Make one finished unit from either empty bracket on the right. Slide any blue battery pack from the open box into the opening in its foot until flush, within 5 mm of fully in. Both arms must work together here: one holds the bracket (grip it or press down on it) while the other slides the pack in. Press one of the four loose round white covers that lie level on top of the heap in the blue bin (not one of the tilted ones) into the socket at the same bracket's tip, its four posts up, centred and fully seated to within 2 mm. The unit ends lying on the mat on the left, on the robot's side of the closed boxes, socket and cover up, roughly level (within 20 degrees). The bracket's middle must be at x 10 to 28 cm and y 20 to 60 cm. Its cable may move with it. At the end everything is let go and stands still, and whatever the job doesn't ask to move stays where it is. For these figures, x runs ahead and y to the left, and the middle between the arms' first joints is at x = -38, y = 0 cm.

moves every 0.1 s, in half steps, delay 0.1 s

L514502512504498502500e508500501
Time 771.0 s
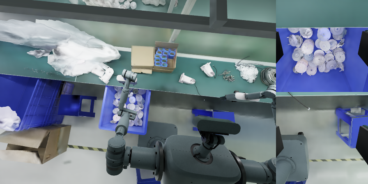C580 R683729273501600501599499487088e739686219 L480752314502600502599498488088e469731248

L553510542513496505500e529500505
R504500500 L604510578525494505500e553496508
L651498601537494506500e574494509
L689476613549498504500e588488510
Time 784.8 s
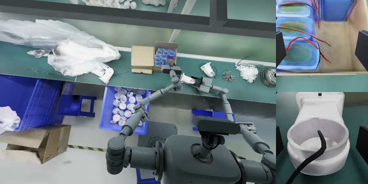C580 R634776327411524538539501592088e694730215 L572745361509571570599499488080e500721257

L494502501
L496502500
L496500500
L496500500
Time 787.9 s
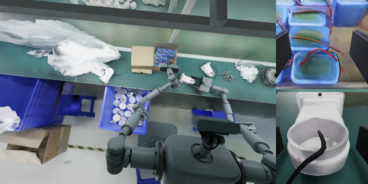C580 R634776327411524538539501592088e694730215 L567745365508571570599500488067e498722258

hold
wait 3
L498506500
L498510500
L500506500
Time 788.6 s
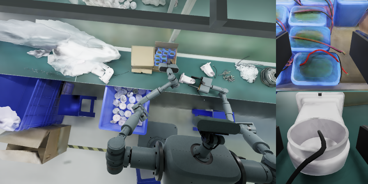C580 R634776327411524538539501592088e694730215 L567746366509571570599500488067e497722258

L500504496
L499506494
L499506492
L499504494
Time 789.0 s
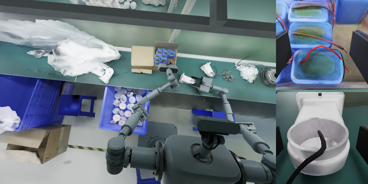C580 R634776327411524538539501592088e694730215 L566747365508571570599500488067e497722257

L499504494
L499504494
L502504496
L500504496
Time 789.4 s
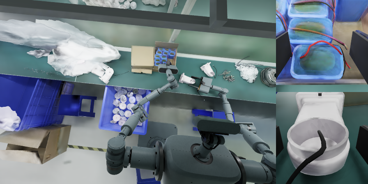C580 R634776327411524538539501592088e694730215 L566748364508571570599500488067e497723256

L500504496
L500504496
L500502496
L500504498
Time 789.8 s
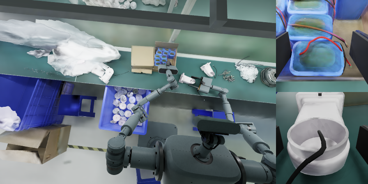C580 R634776327411524538539501592088e694730215 L566749363508571570599500488067e496724255

L502504498
L502504498
L500504498
L500504498
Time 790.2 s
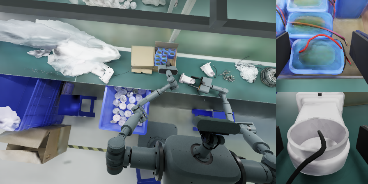C580 R634776327411524538539501592088e694730215 L566749363508571570599500488067e496724255

L502506498
L502504498
hold
hold
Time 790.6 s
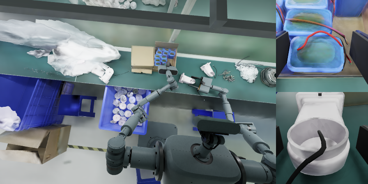C580 R634776327411524538539501592088e694730215 L566750362508571570599500488067e496724255

hold
hold
R500500498500500500460 L496500500500500500473
R500500498500500500460 L492500501500500500473
R500480500500500500460 L494478501500500500484
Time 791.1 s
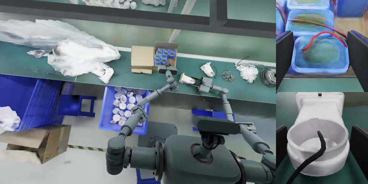C580 R634776327411524538539500592057e694730215 L566750363508571570599500489057e496724255

R500458500500500500460 L498456502500500500484
R498428496502498500460 L500424502504502500484
R497410494500498500460 L502402498508502499490
R476422469500490504490 L501414488512498497490
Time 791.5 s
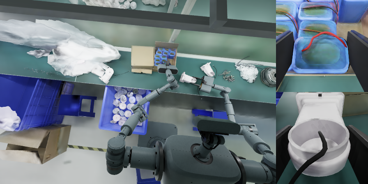C580 R632765327410524537538501592057e697730212 L564741362508571570599500489057e496723256

R455436445503482508490 L500430480513494492490
R446446436503480508490 L498440462506486483490
R444448434503480508490 L496446450497482476490
R444450434503480508490 L498448448491480477490
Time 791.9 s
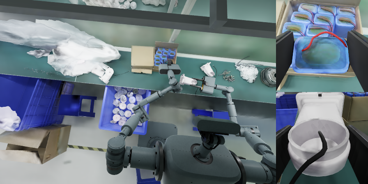C580 R623750316405519526526500596057e700730209 L563725356508565575600492496057e499723255

R444450436503480510490 L498448448489480477490
R456460449501484508490 L499456458491480477490
R469472463500488504490 L499470472491480477490e519488506
R484486482500494502490 L500484486494488487490e501490512
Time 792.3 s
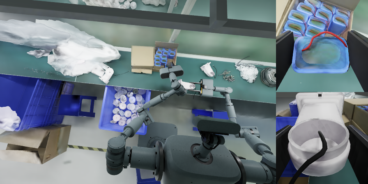C580 R614741304402513514514500599057e699731207 L563716346508570571596475513057e507722251

R496496496 L500494498
hold
hold
hold
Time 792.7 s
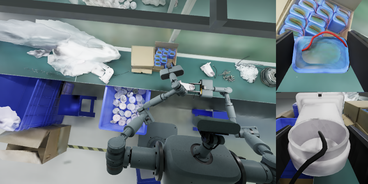C580 R612740303402513512512500599057e699731207 L563715345508571570595472517057e508722252

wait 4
L502504500498500498490e498500500
L501518494491496491490e496502498
L501536488484488480490e496504496
L500550482475484473490e493508495
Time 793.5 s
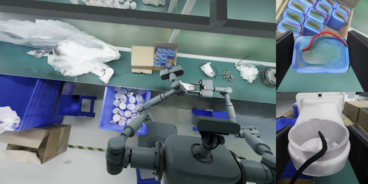C580 R612740302402513512512500599057e699731207 L564717343511573567592468520057e507722252

L501558472466480468490e491508495
L504562463461476462490e489508493
L505562457457472459490e487510491
L508558449451468459490e489510491
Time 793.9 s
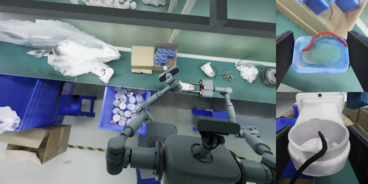C580 R612740302402513512512500599057e699731207 L564729337522584549576454546057e506723251

L510548444449466460490e489510491
L513538440449466460490e487512489
L513528438447468462490e487512489
L509518441448470466490e489510491
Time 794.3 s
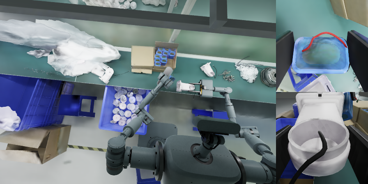C580 R612740302401513512512500599057e699731207 L567739324540589522545460580057e503726249

L510508444448470472490e491508491
L508498451453474475490e491506493
L505492459461480478490e491508491
L504492467468484484490e493506491
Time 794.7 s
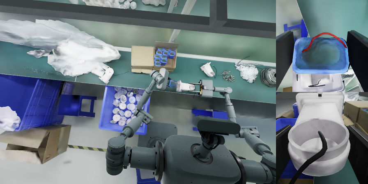C580 R612740302401513512512500599057e699731207 L569740312556583500520487597057e501727247

L501492476477488489490e495504495
L500494486487492493490e498504496
L500498496e500502498
hold
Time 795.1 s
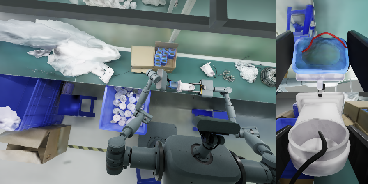C580 R612740302401513512512500599057e699731207 L569738308563578493511500599057e500728246

hold
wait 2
L512506497502502498490
L521510493
L511508495e461508509
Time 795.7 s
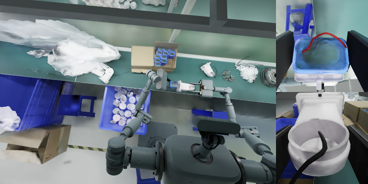C580 R612740302401513512512500599057e699731207 L570739308563577494511499599057e499728246

L512502497e450506518
L512508497
L516502498
L514500498e473500513
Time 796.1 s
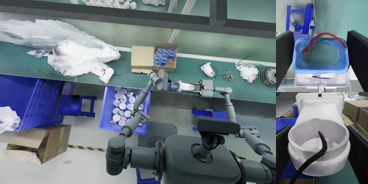C580 R613740303402513512512501599057e699731207 L573741307563578493510500599057e493729248

L516502498e466500516
L514502496
L512502499
L510502499e483500508
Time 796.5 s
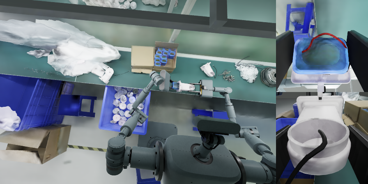C580 R612740302401513511512500599057e699731207 L576741307563577493511500599057e491729250

L510500499e477498511
L506502499
L508502499
L508500499
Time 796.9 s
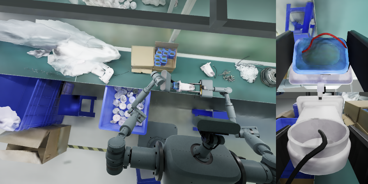C580 R612740302402513512512500599057e699731207 L579741306563577493511500599057e488728251

L508500499e489500505
L506500499e485500506
L504500498
L504500500
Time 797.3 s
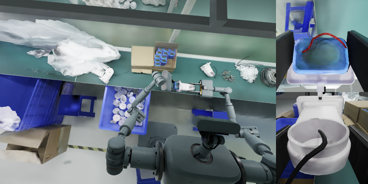C580 R612740302401513511512500599057e699731207 L580741306563577493511500599057e488728252

L504502500
L504500500
L504500500
L506502499e490500503
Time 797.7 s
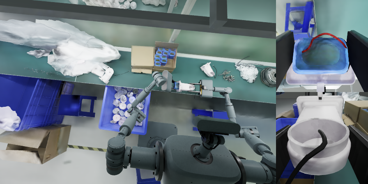C580 R612740302401513512512500599057e699731207 L581741306563577493511500599057e488728252

L506500499e489500505
L502502500
L504500500
L504500500
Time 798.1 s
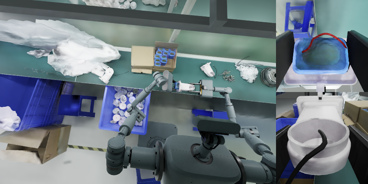C580 R612740302401513511512500599057e699731207 L582741306563577493511500599057e487727253

L504500500
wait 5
L502500500500500498514
L502500500500500498512
hold
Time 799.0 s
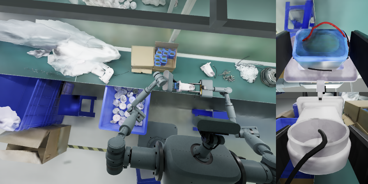C580 R612741302402513512512500599057e699731207 L583741306564577493511500599069e487727253

hold
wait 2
L488500501
L476498503
L474496503
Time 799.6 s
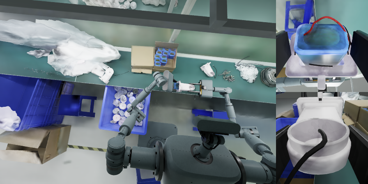C580 R612741302402513512512500599057e699731206 L582740306564576493512499599069e487727253

L474498503
L483498490
L491500479
L501502476
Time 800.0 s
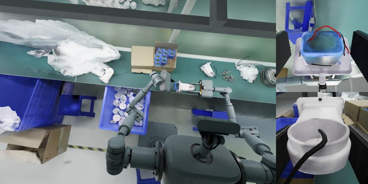C580 R612741302402513512512500599057e699731206 L577739304565576493512499599069e484728252

L510502479
L518502486
L523504493
L528504495
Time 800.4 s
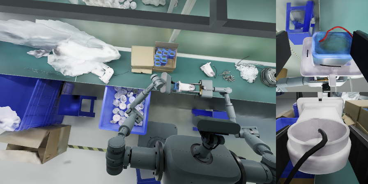C580 R612741302402513511512500599057e699731206 L579740302564577494511499599069e485730250

L528504497
L528502495
L526502495
L508500499
